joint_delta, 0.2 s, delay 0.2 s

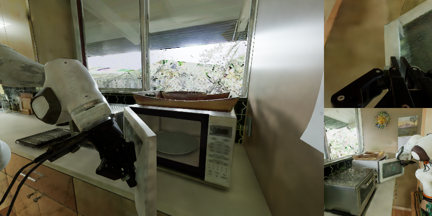R joints 84 46 -133 -158 41 149 -4, 255 -380 177, 13 -50 -86, 97 23 2, 11. Camera 31 -590 422, 86 47 -18, 48 -88 0

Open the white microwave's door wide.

R533645475433502384547489
